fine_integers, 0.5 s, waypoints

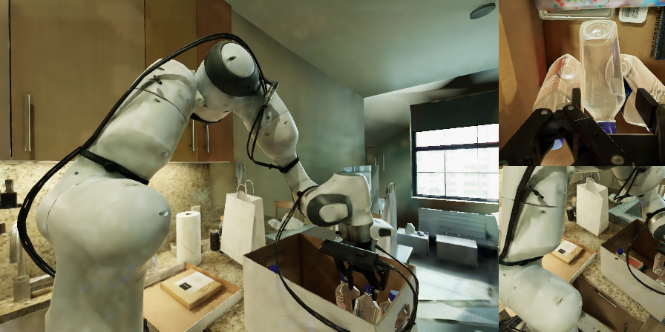R 541 -266 188, 18 -5 -98, 24 97 0, 54. Camera -105 -348 547, 81 59 0, 59 -81 -2
54073,-26580,18817,3563,29392,-354,5386

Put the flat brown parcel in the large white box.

51100,-24439,31616,3617,29591,-311,5358
